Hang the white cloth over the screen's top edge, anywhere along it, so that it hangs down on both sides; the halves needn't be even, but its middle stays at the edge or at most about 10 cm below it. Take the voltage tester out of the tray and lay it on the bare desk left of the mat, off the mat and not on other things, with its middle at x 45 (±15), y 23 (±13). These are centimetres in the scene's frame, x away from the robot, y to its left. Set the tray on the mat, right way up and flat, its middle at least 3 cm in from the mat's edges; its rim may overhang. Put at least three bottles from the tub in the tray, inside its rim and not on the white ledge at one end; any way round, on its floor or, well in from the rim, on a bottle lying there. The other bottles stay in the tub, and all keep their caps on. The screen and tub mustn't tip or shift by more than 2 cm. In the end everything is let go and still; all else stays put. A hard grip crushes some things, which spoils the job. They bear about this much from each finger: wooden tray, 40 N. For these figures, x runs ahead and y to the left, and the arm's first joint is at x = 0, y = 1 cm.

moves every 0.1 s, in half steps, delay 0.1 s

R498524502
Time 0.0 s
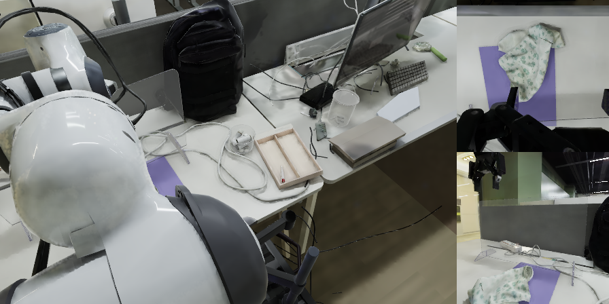C548 R429649375503600498412501452089e483563272

R495548505500504500500
R493572509
R491588511502508502500
R488594513502508502495
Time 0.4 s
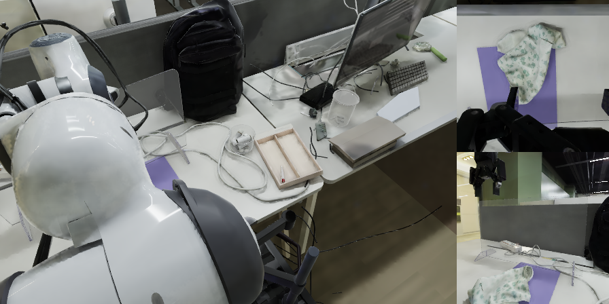C548 R428657375503600498412501453089e482563274

R489594511502510502495
R489592511502510502494
R487590510502510502500
R487590510502508502500
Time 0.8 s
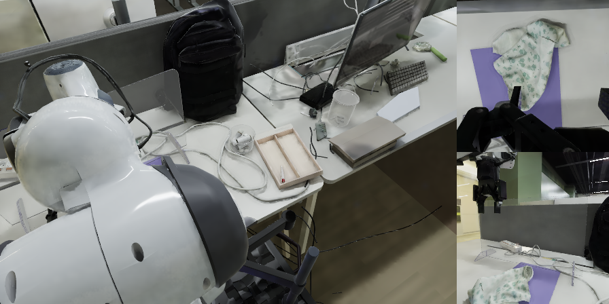C548 R427669377503600498410501456083e479561279

R485590510502508502500
R484592512502510502500
R484592512502510502500
R484592512500510502489
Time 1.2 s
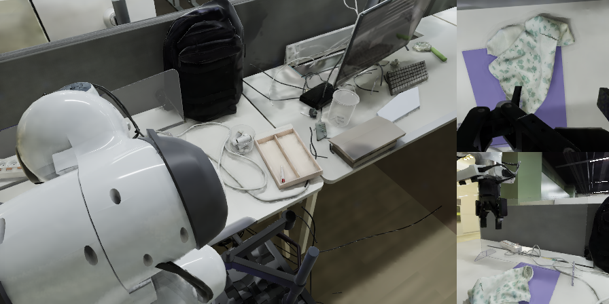C548 R426685378502600499409502459082e474559288

R484592512500510502489
R484592512499510504491
R484592512501510504500
R487568508500508502500
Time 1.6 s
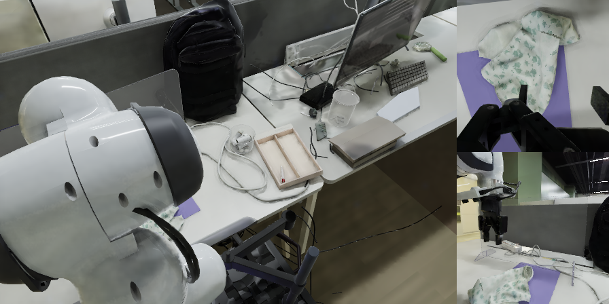C548 R425698380502600499408501462071e468559299

R487562508500508502500
R487552508502508502500
R487548510502508502500
R489538509502506502500
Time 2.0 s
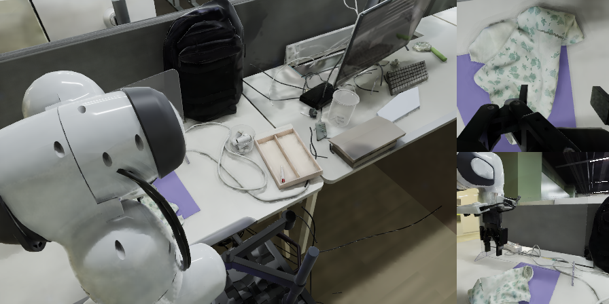C548 R424707380502600499407501464070e463560307

R491534509500506502500
R491528511
R489524511502506502500
R488522513502506502500
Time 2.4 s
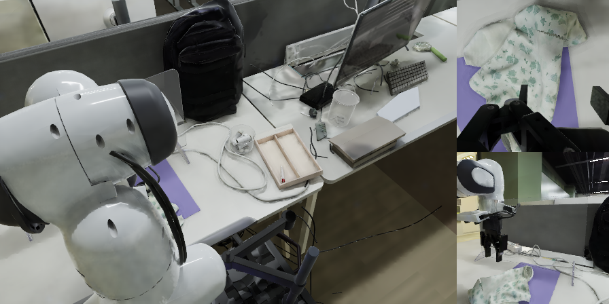C548 R424712380502600499406501465070e461561312

R488520513
R488520513
R488520513
R489516511
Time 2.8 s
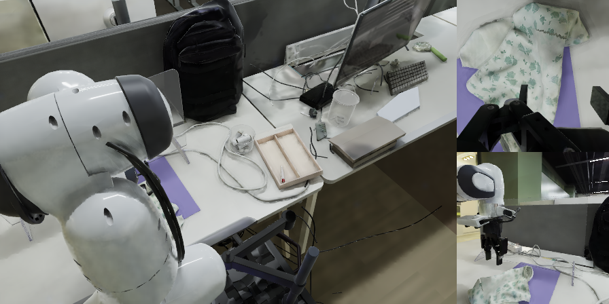C548 R424715381501600500406501466070e459562315

R489510511
R491504511
R491500511
R491498511
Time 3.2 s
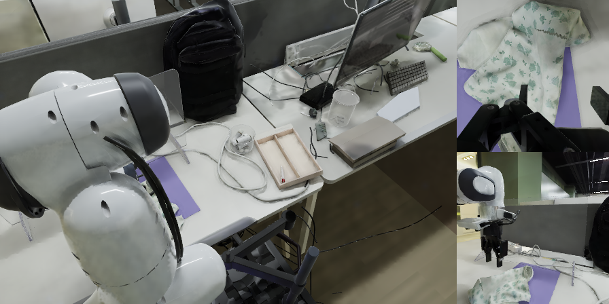C548 R423716381502600499406501466070e458562317

R491498509
R493498507
R495500505
hold
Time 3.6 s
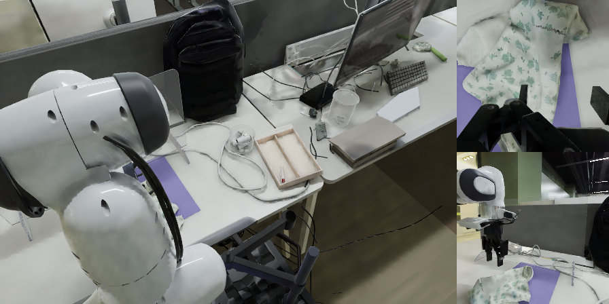C548 R422716382501600500406501467070e458562317

hold
hold
hold
hold
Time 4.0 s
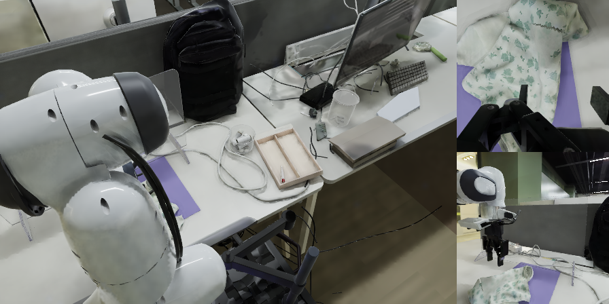C548 R422716382501600500405501468070e457563318

hold
R500522498
R500544498
R501566496
R503576496
R501564496
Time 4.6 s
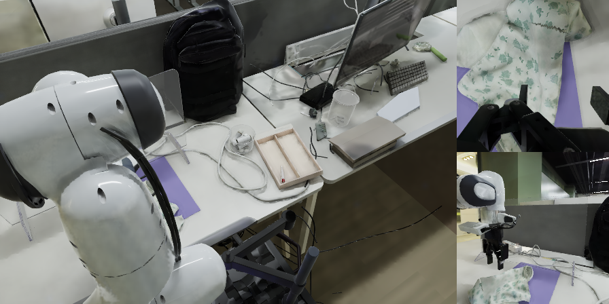C548 R422722382500600500405500467070e455565323

R500554500
R497544504
R497538504
R497532504
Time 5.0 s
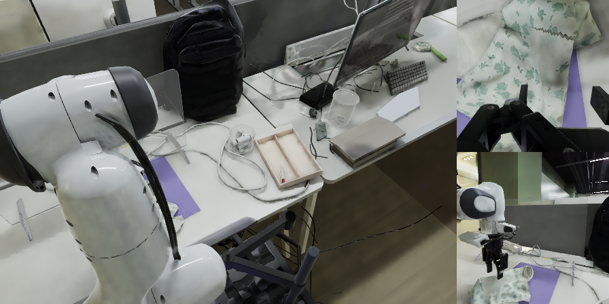C548 R422729381500600500405500468070e451568329

R498526502
R498522502
R500518502
R500518502
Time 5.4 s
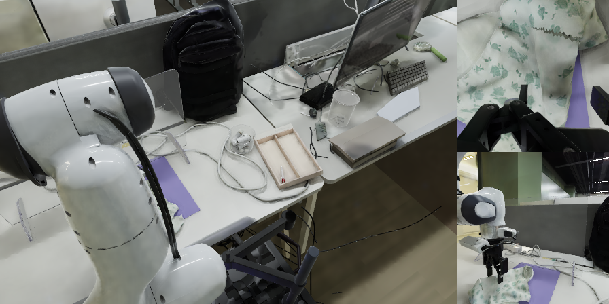C548 R422734382500600500405500468070e449571333

R500520500
R500516500
R500512500500500500460
R500506502500500500460
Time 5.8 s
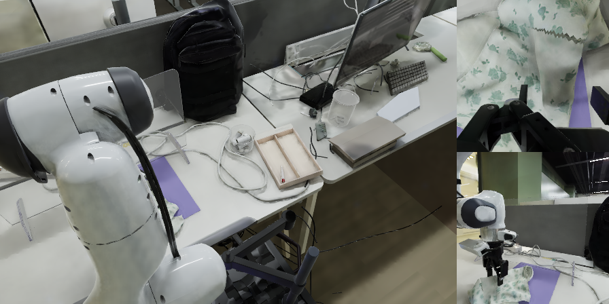C548 R422736381500600500405500468067e448572335

R500502502500500500460
R500500502500500500460
R500498500500500500460
R500498500500500500461
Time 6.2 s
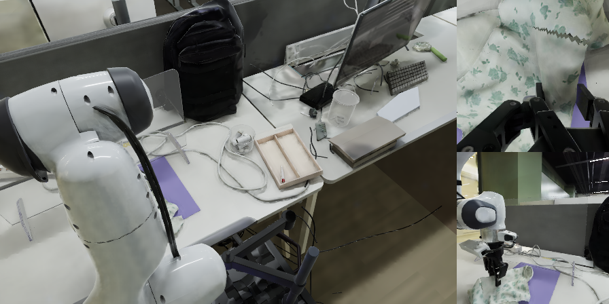C548 R422736382500600500405500468035e448573336

R500500500500500500470
R500500500500500500474
R500500500500500500474
R500500500500500500474
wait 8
R500476500
R500454500
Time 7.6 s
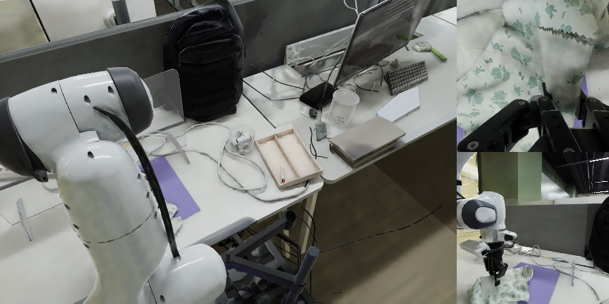C548 R422736382500600500405500468027e448572335

R500432498
R503412494
R498390486500496500490
R491374475500494502490
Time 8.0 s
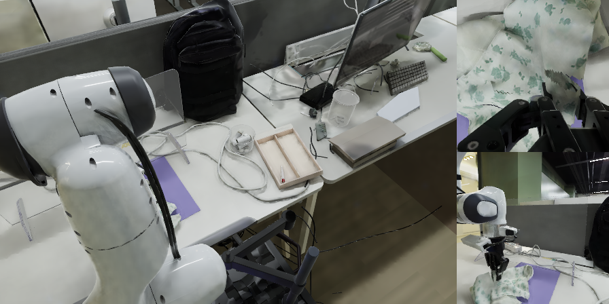C548 R421729384500600501405500468027e451568329

R483354463502488502490
R478342455504486503490
R476332451504482503490
R477330447505482505490
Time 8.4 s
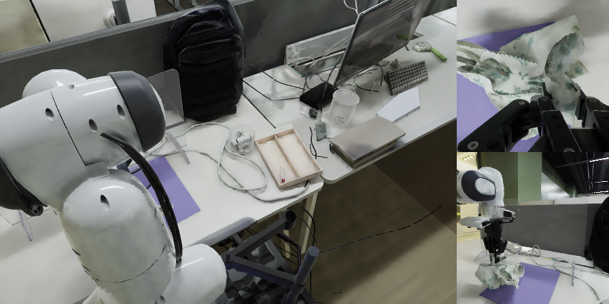C548 R415709383499600502407500463027e459562312

R475332444505480505490
R475336444505480505490
R473340444503480504490
R471342448503478506490
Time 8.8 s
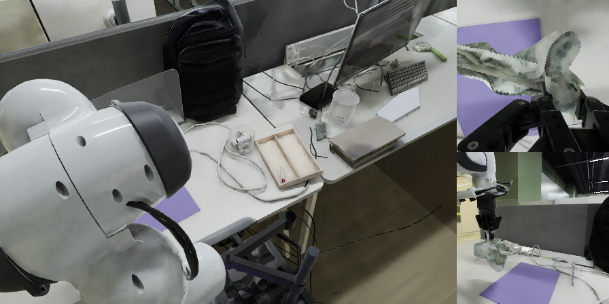C548 R410686378497600506410500456027e470559292

R464342455503478506490
R461344459503478506490
R455346462501478504490
R450348463501478504490
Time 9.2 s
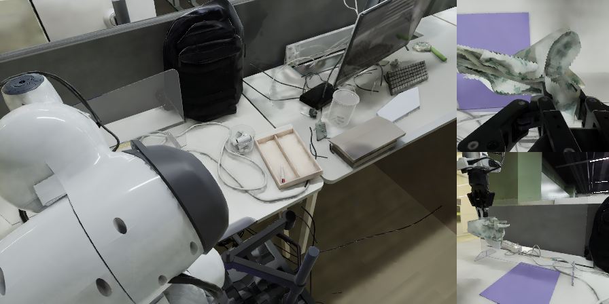C548 R403663374493599509414499449027e478561279

R446350467501478504490
R443354470501480504490
R439356472499480504490
R437358476499478504490
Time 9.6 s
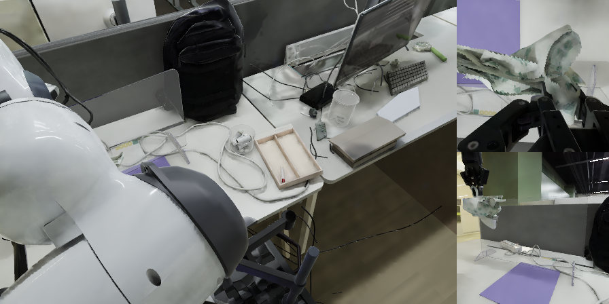C548 R396644372491599512418499443027e482562275

R432360479499478504490
R430360483499478504490
R423364488498478502490
R418368493498478502490
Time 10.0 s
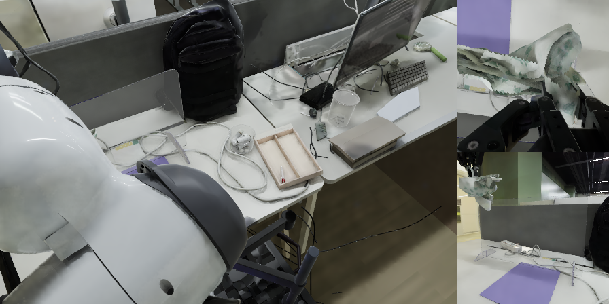C548 R385620369486598515424499435027e481562277

R410378508498478502490
R404386524498476502490
R410412539496480499490
R419434550496484497490
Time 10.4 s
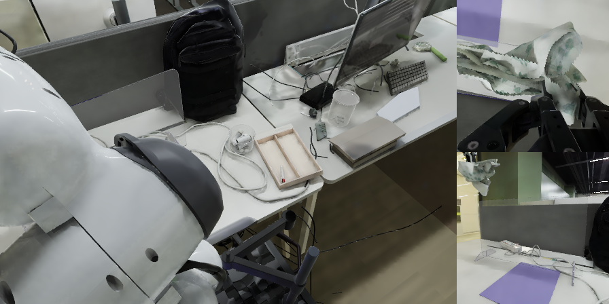C548 R372602371482597516430499429027e475560284

R425458561495490495490
R433470568495492493490
R438482577497494494490
R445488582499494492490
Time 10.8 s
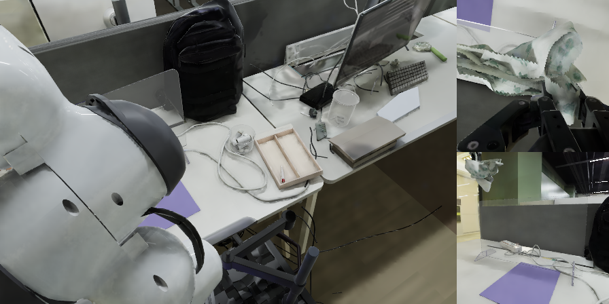C548 R362598378480597514432497427027e467559293

R463492564501496492490
R470494559501496492490
R477494553501496492490
R479492550501496494490
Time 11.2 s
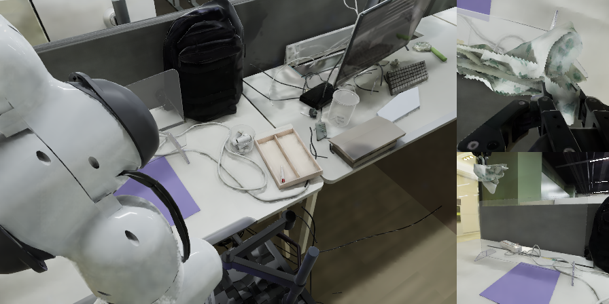C548 R354598388480597513432496427027e458560304

R487494541501496494490
R491494537501496492490
R494494533501496492490
R496494530501496492490
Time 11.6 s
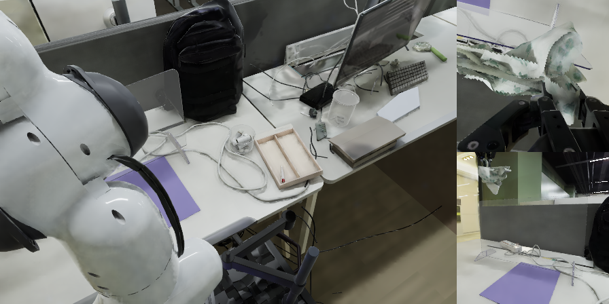C548 R351598393480597513432496427027e454561309

R496496528503496492490
R499496526503496492490
R499496524503496494490
R499496522501496494490
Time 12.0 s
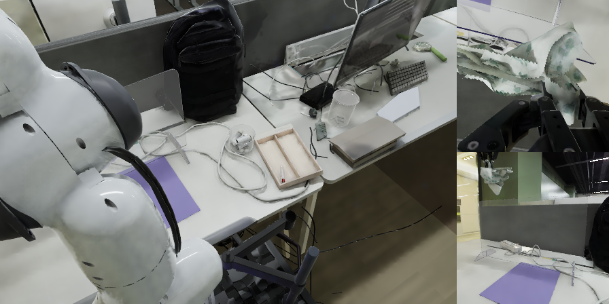C548 R349598396480597513432496427027e452562312

R502496518501496492490
R504496515501496492490
R507496511503496492490
R509496507503496492490
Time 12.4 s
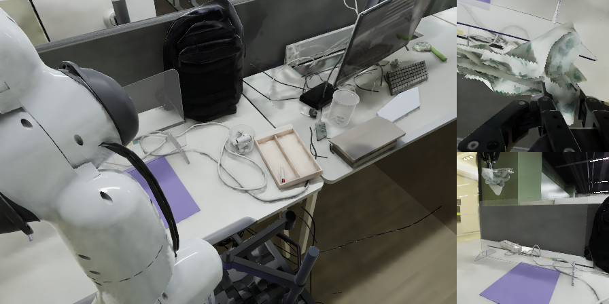C548 R348598397480597513432496427026e450563314

R509496505503496492490
R510494503503496494490
R508496503503496494490
R504498503
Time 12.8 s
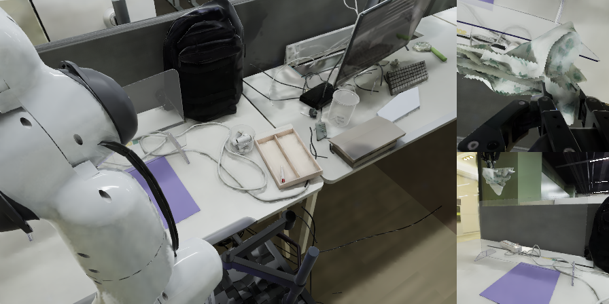C548 R349597398482597513433498426026e450563314

hold
hold
hold
hold
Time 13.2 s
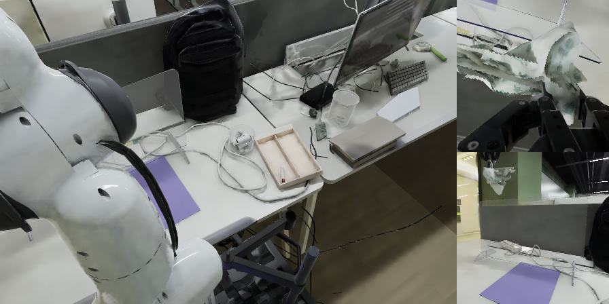C548 R349598398483598514433499426026e449564315

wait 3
R505526495
R508552489
R513572477
R521580466503500504490
R533574452505500507490
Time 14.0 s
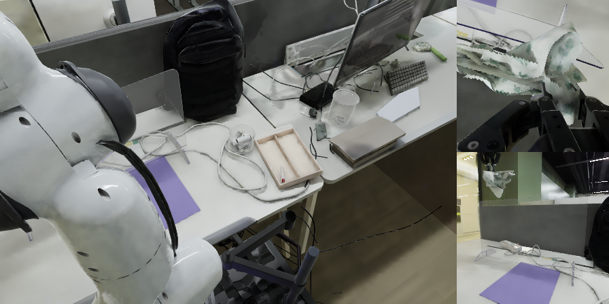C548 R349605397485598513434499425026e451563313

R546562439507502507490
R546562441513502512490
R541564449520504519490
R533568464525504523490
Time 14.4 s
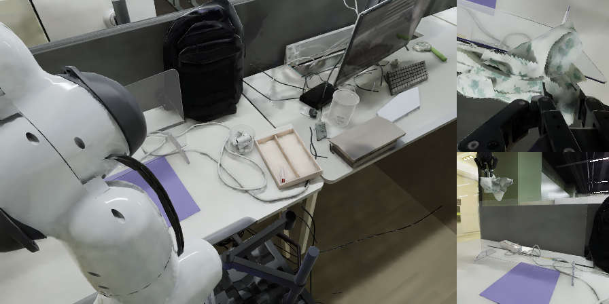C548 R351613393482597518434502425026e456561306

R527574477527506524490
R521574491525506521490
R514572500524508519490
R514552500518508514490
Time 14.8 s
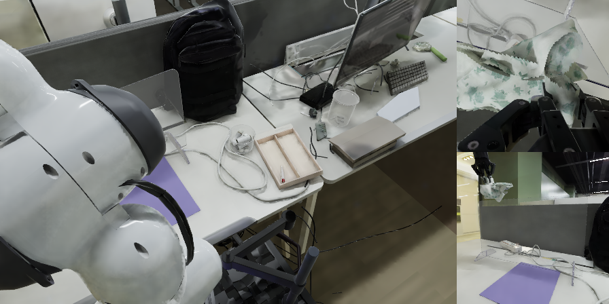C548 R351623392472592529434505425026e462559299

R512544504515508512490
R509534505513508512490
R509530507513508512490
R511528506509508509490
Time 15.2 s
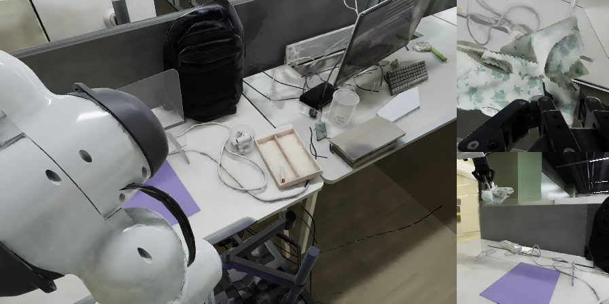C548 R350628394469589534434506425026e463559298

R512528504505506507490
R512524504503506506490
R509524505503506504490
R507524507503506504490
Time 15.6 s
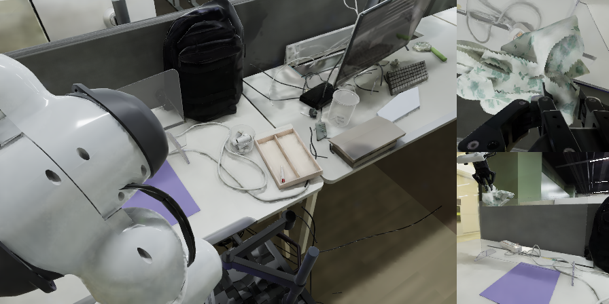C548 R350631395468588536434507426026e463559298

R505528507503506504490
R505524507501506506490
R507520505501506506490
R508514503501506506490
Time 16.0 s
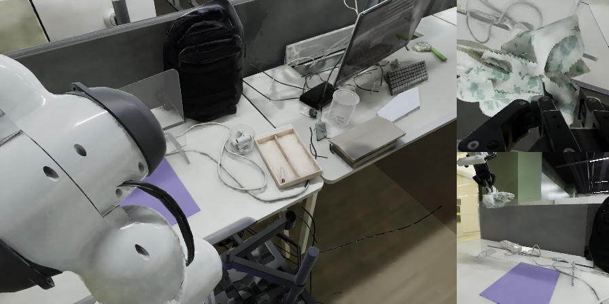C548 R349634395468588537434507426026e462559299

R508510501501506504490
R508508501501506504490
R508508501501506504490
R510508499501506504490
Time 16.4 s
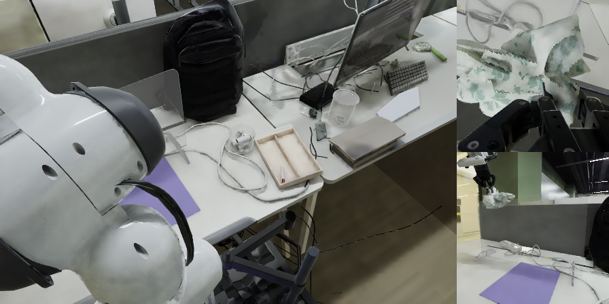C548 R349634396468587537433507426026e462559299

R508504499
R510502497
R509502495
R509500495
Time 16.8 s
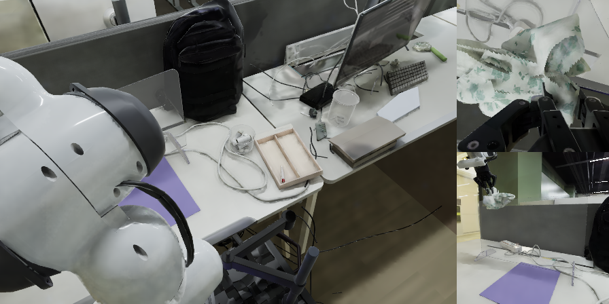C548 R350635396467587538432506427026e462559298

R504500497
hold
hold
R498494502
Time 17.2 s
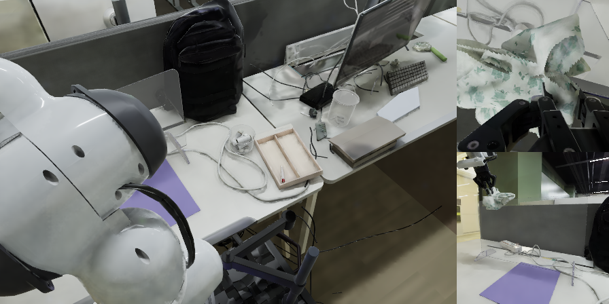C548 R351636395468587538431506428026e462559298

R498494502
R498496502
R498496502
hold
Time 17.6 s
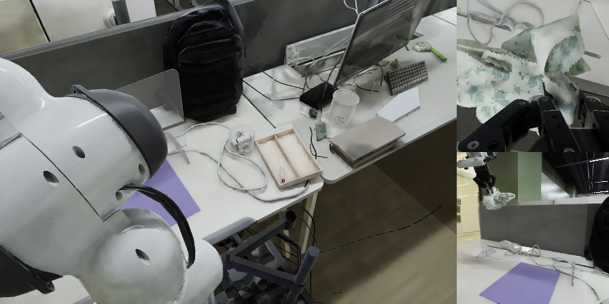C548 R351635395468587538431506428026e462559298

hold
hold
R498498502500498500540
R498498502500498500540
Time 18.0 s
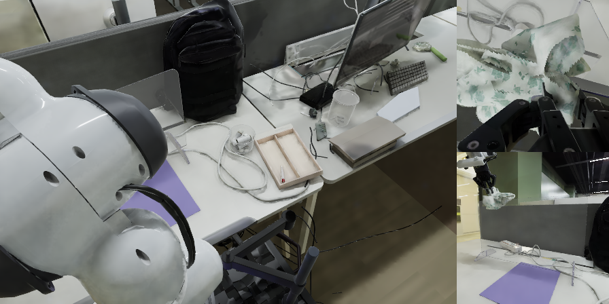C548 R351635395468587538431506428026e463559298

R498498502500498500539
R498498502500498500531
R498500502500498500522
R498500500500500500513
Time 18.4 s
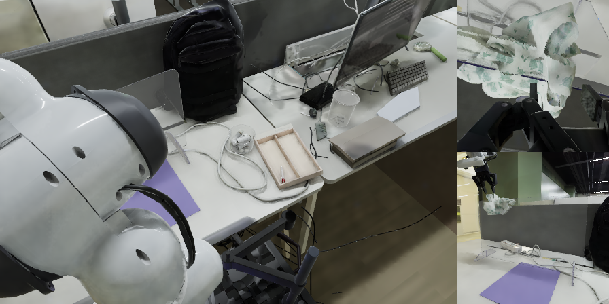C548 R351635395468587538431506428056e463559298

R498502500500500500505
hold
hold
hold
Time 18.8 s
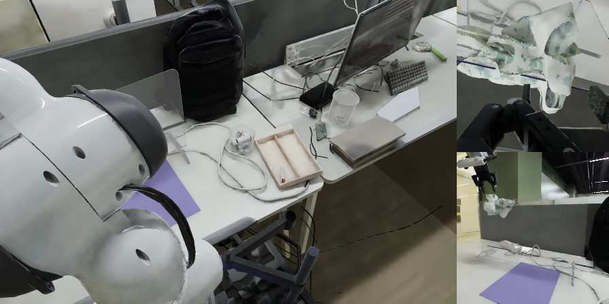C548 R351635395468586538431506428066e463559298

hold
hold
hold
hold
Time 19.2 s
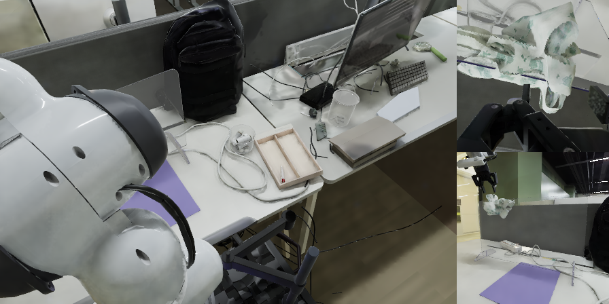C548 R351635395468586538431506428066e463559297

R512464483
R526426467
R552406454
R576400441496502497500
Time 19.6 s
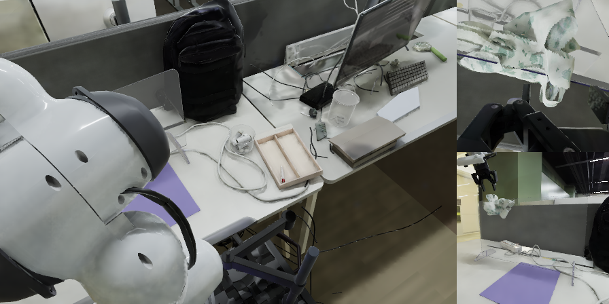C548 R351630395467586539431507428066e464559295

R596428442492504497500
R607460449490504497500
R613492456488504496500
R614512458488504498500
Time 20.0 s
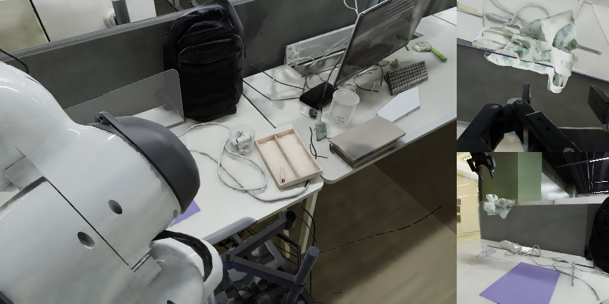C548 R364617390470587540429508430066e474560285

R612520460486504498500
R610522458486504498500
R610522460488504498500
R608522464488504500500
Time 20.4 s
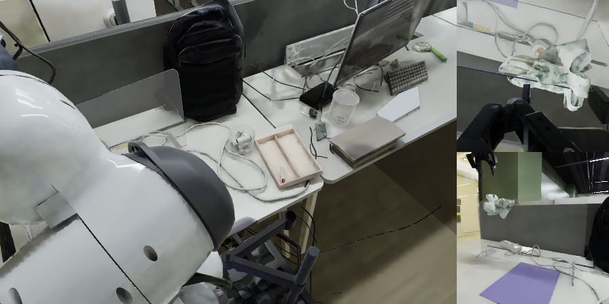C548 R378619388473588538428508431066e480561279

R607526470488504500500
R608530476488504500500
R605534481488506500500
R605538487488506500500
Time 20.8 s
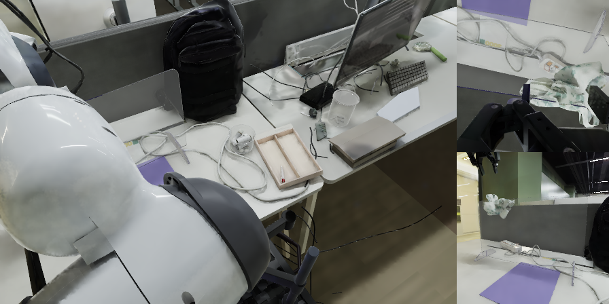C548 R394622388476590536425506434066e487564272

R600542493488506500500
R597544499488504498500
R592548504488504498496
R590550510490504499500
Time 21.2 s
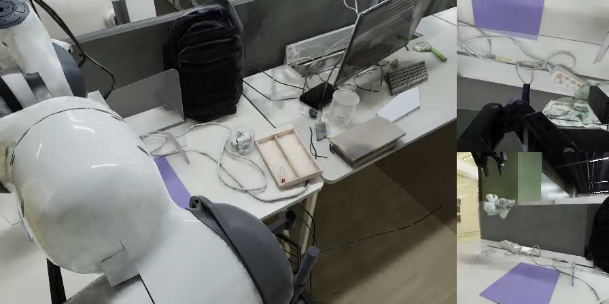C548 R408628390478592533423505436065e490566269

R589552514490504499495
R589552516492504499500
R588550518492504497500
R588550522494504497500
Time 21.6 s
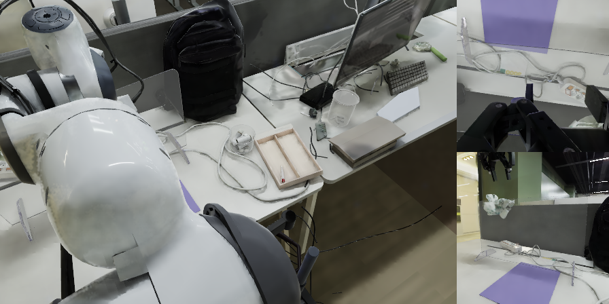C548 R420635394480594529421502438060e490566269

R585550525494504497500
R583552527494506497500
R583554531494506497500
R580554533495506495500
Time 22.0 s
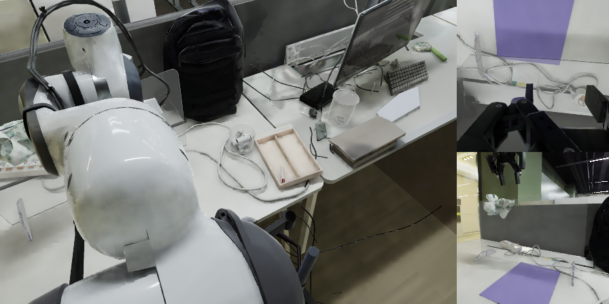C548 R433641397482595527419502441060e490566270

R582556535495504495495
R582556535495504495495
R582556535494504497495
R582556535494506497500
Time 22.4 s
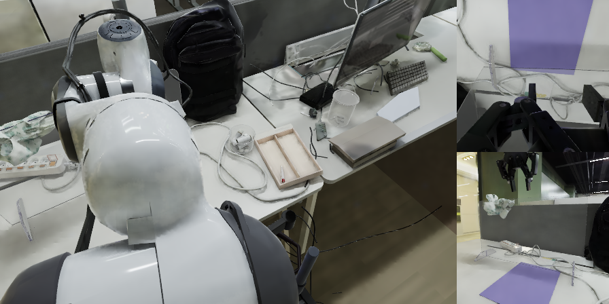C548 R444647402485596525418502443054e489564272

R582554535494506497500
R582554535495506495500
R582552537495504495500
R584552539493504495500
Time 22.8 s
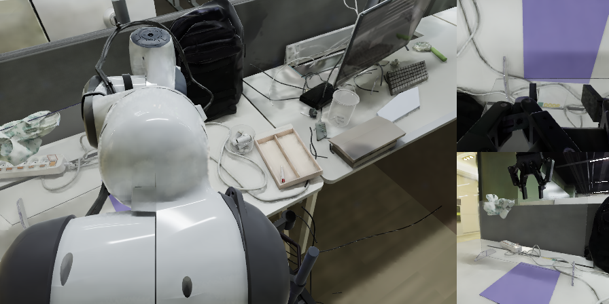C548 R457655407487596523416501446053e487562278

R583550541493504495500
R585548543493506495500
R585548545493506495495
R585548545493506495495
